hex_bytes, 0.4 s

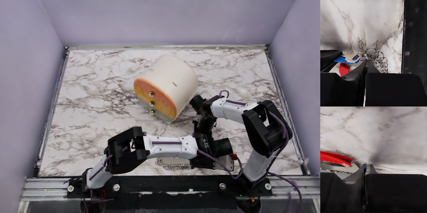R 156 947 329, -20 95 -25, 97 17 -15, 3. L 149 933 266, 23 97 8, -14 12 -98, 3. Camera 965, 0 87 49, 100 0 0

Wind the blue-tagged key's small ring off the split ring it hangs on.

8147F57FF800800800FFF8088027F68097FF7F6FFF
